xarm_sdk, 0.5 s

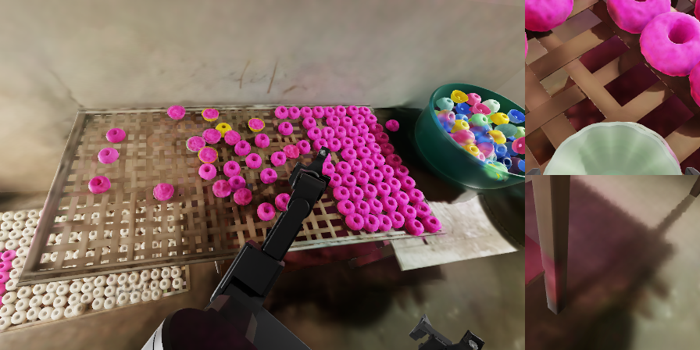R 515 -286 -17, 85 -12 -51, -4 -98 18, 99. L 638 257 64, 70 13 -70, 19 -98 1, 63. Base. Camera 195 218 681, 48 22 -85, 60 -79 13
right.set_servo_cartesian([514.7, -286.3, -17.1, 160.8, -57.3, 14.1])
right.set_gripper_position(845)
left.set_servo_cartesian([637.6, 256.9, 63.9, 179.6, -45.2, 11.0])
left.set_gripper_position(533)
base.move(0.0, 0.0, 0.0)

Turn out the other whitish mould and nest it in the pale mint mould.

right.set_servo_cartesian([514.7, -286.1, -17.2, 160.8, -57.3, 14.3])
left.set_servo_cartesian([642.4, 254.9, 60.7, 179.9, -44.8, 10.4])
left.set_gripper_position(501)
